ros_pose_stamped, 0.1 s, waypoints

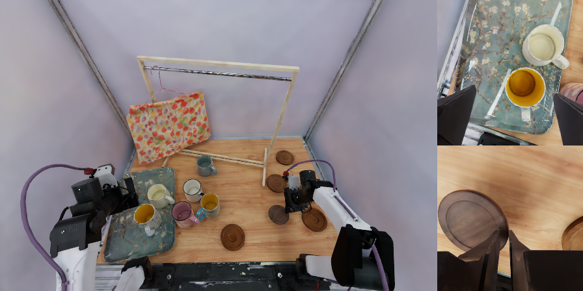R 236 -299 75, 22 25 -94, 20 -96 -21, 11. L 213 364 281, 72 21 -66, 27 -96 0, 90. Camera -55 1 873, 66 1 -75, -1 -100 -3
right_pose: {position: {x: 0.2362, y: -0.2989, z: 0.0749}, orientation: {x: -0.982, y: -0.086, z: -0.121, w: 0.118}}
right_gripper: {position: 0.0114}
left_pose: {position: {x: 0.2129, y: 0.3638, z: 0.2810}, orientation: {x: -0.902, y: -0.127, z: -0.409, w: 0.057}}
left_gripper: {position: 0.0900}

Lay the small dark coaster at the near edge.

right_pose: {position: {x: 0.2244, y: -0.2845, z: 0.0904}, orientation: {x: -0.970, y: -0.127, z: -0.151, w: 0.143}}
right_gripper: {position: 0.0000}
left_pose: {position: {x: 0.2136, y: 0.3639, z: 0.2817}, orientation: {x: -0.902, y: -0.122, z: -0.411, w: 0.054}}
